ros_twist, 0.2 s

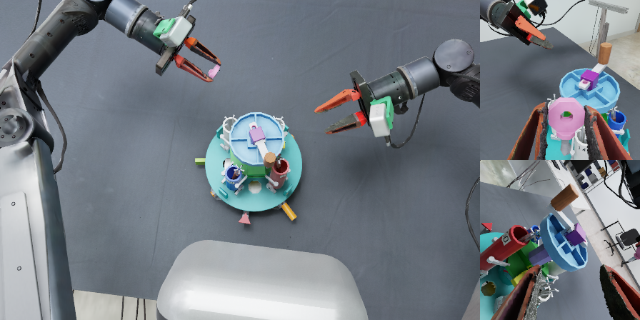R 457 -106 282, -44 86 -25, 49 47 74, 41. L 511 112 319, -39 -88 -26, -90 42 -9, 25. Camera 159 23 1027, 26 3 -96, 10 -99 0

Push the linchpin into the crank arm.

right_twist: {linear: {x: 0.000, y: 0.000, z: 0.000}, angular: {x: 0.00, y: 0.00, z: 0.00}}
right_gripper: {position: 0.042}
left_twist: {linear: {x: -0.046, y: -0.040, z: 0.001}, angular: {x: -0.21, y: 0.13, z: 0.05}}
left_gripper: {position: 0.012}
